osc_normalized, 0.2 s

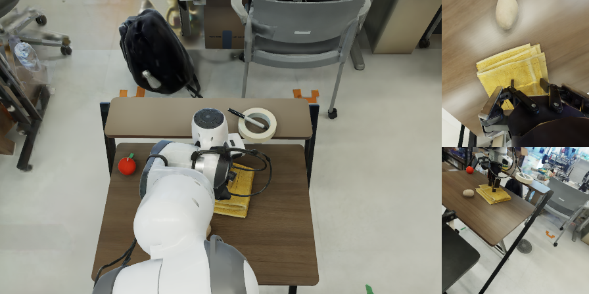R 716 56 30, 0 0 -100, 42 91 0, 71. Camera 245 2 1034, 51 3 -86, 5 -100 -1

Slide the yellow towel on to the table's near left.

[0.021, 0.175, 0.001, 0.000, 0.000, 0.000, -0.54]
